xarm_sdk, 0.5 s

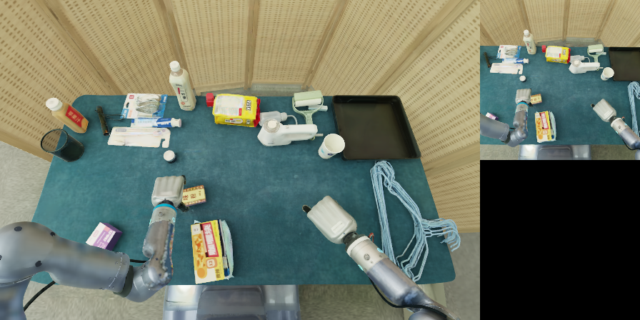R 333 -260 96, -8 3 -100, 84 55 -5, 77, tips -14 80 144, -17 146 150, -25 79 87, -35 84 69, -49 88 54. L 406 170 50, 4 -17 -98, 97 26 0, 77, tips -13 70 148, -6 134 160, 12 71 98, 28 78 86, 43 82 74. Camera 267 -13 765, 36 0 -93, 3 -100 1
right.set_servo_cartesian([333.2, -259.9, 96.3, -177.0, -3.8, 123.0])
right.set_gripper_position(698)
right.move_thumb(-14.5, 79.8, 143.8)
right.move_index(-17.1, 146.1, 150.4)
right.move_middle(-25.3, 78.7, 86.9)
right.move_ring(-35.3, 83.8, 68.7)
right.move_little(-48.7, 88.1, 54.4)
left.set_servo_cartesian([406.5, 170.0, 50.2, -179.9, 9.9, 104.8])
left.set_gripper_position(673)
left.move_thumb(-13.1, 69.7, 147.7)
left.move_index(-6.1, 133.9, 160.2)
left.move_middle(12.4, 70.6, 98.5)
left.move_ring(28.3, 77.8, 85.8)
left.move_little(42.7, 81.5, 74.0)

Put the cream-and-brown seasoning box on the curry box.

right.set_servo_cartesian([347.1, -320.1, 49.3, -179.9, 0.0, 109.1])
right.set_gripper_position(661)
right.move_thumb(-14.5, 79.7, 143.9)
right.move_index(-17.0, 146.2, 150.4)
left.set_gripper_position(733)
left.move_thumb(-13.0, 70.4, 147.2)
left.move_index(-5.9, 133.1, 160.2)
